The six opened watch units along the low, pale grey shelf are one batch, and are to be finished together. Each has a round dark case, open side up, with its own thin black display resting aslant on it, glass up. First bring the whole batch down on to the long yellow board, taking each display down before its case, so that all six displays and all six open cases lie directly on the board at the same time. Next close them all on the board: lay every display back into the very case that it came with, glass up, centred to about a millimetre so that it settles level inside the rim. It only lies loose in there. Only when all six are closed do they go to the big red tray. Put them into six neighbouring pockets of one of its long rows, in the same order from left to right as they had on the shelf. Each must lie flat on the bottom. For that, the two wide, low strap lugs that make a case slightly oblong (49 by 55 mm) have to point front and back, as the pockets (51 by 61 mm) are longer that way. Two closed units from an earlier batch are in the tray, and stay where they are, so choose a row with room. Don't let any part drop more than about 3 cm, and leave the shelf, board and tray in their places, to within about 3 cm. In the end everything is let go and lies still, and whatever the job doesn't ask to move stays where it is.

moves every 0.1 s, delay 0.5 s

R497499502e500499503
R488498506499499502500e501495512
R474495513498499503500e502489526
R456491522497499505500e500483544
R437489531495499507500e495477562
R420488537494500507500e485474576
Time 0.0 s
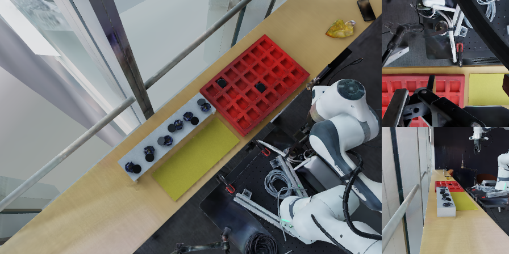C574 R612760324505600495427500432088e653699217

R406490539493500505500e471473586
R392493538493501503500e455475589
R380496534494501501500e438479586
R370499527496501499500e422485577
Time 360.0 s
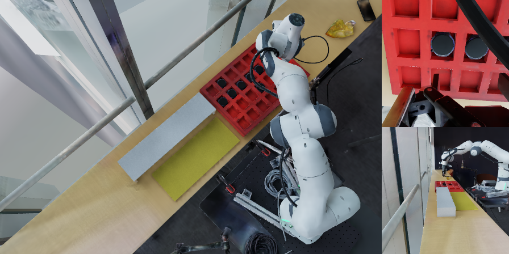C574 R601832443492599508432501426087e601738320

R478457445496499499500
R476452442496499498500
R471446439496499498500
R467444437496499498500
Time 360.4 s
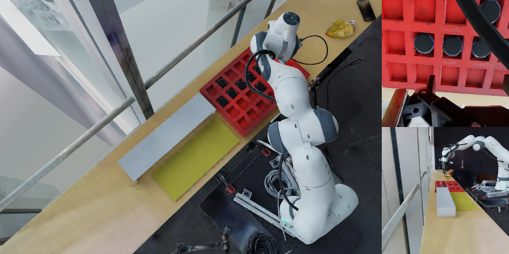C574 R593819433496600506433502426089e595726312

R467444437496499499500
R473454443497499500500
R480463450
R491478463
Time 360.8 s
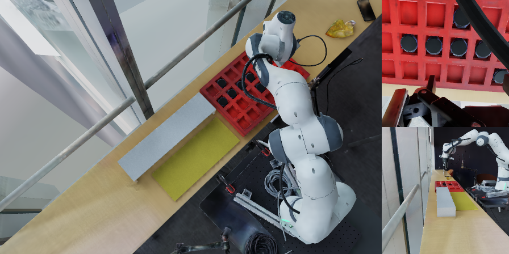C574 R586807422499600503433502426089e593716302

R498490472
R502497480
R503500483
R502500485
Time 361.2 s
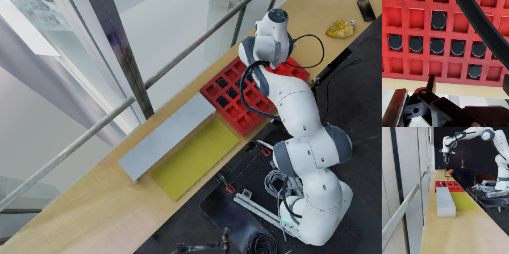C574 R576791410501600501434502425089e594707292

R501498486
R500497488
R500497491
R500499496
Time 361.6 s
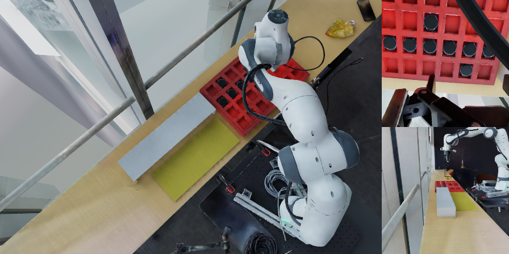C574 R575789407500600500433500426089e596704288

hold
R501501503
R500502504
R500501503
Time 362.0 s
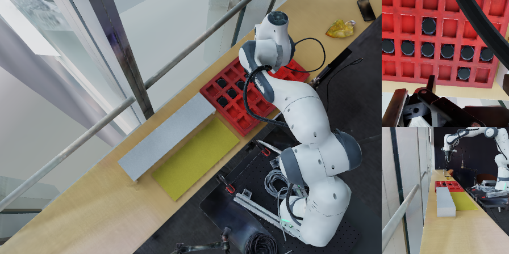C574 R575789403501600499434500425089e597703287

R499501503
R499501503
R500501502
R500501502
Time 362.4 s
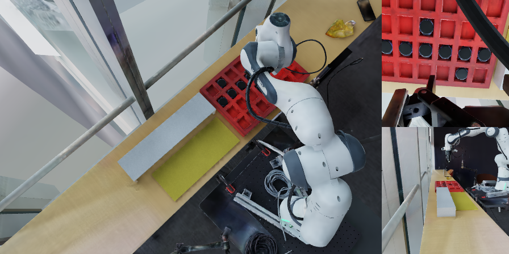C574 R575788402500600499434499425089e598701285

R500501502
R500501502
R500501502
R500501502
R500500502
R500500502
R500499502
R500499502
R500499502
hold
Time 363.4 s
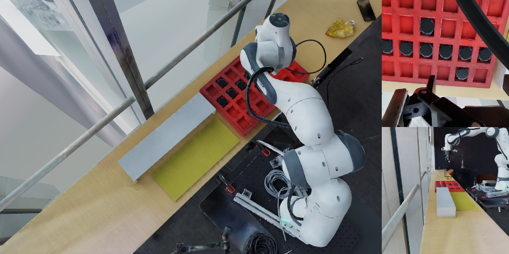C574 R575789403500600500434500425089e598702286

hold
hold
hold
hold
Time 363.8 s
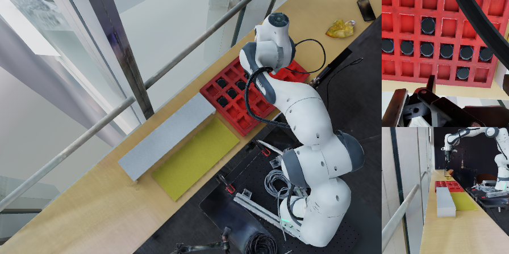C574 R575789403500600500434500425089e597702286

done
